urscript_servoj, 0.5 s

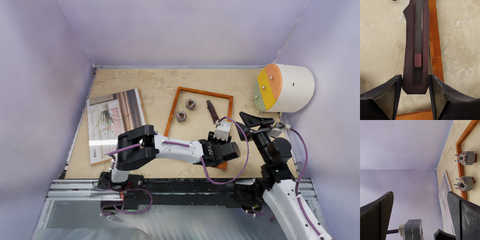R joints 11 28 8 18 -9 88, 260 -195 220, 94 33 -5, -4 -5 -100, 73. L joints -77 112 75 -16 -41 -53, 192 -126 81, 73 -28 -62, -24 -96 14, 36. Camera -118 30 856, 48 4 -88, 9 -100 0
servoj([0.1864, 0.4927, 0.1418, 0.3173, -0.1579, 1.5378]) # right
rq_move(40) # right
servoj([-1.3431, 1.9633, 1.3045, -0.2874, -0.7191, -0.9245]) # left
rq_move(150) # left

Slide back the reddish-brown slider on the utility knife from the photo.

servoj([0.1608, 0.4795, 0.1476, 0.3780, -0.0862, 1.5708]) # right
rq_move(41) # right
servoj([-1.3736, 2.0653, 1.3007, -0.3477, -0.7727, -0.9819]) # left
rq_move(255) # left
